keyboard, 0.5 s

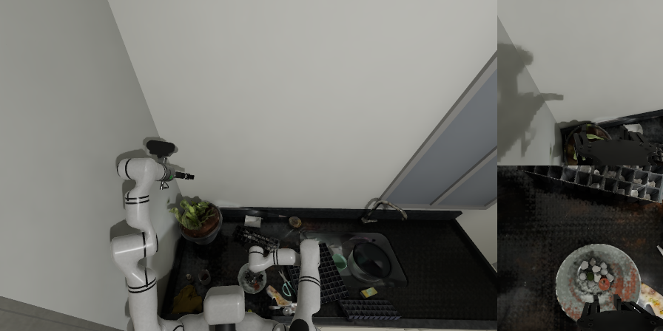R 37 1169 313, -1 100 0, 99 1 -11, 29. L -271 663 581, 8 79 61, 98 3 -17, 62. Camera 1255, 1 72 70, 100 -1 0

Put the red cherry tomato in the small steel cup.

R> d9 f6 s1 q3 l1
